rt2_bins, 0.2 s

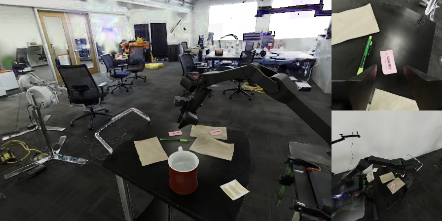R 564 -136 52, 48 26 -84, 47 -88 0, 50. Camera 285 538 453, 42 -81 -41, -90 -44 -4

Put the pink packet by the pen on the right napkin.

0 131 129 115 128 128 128 107
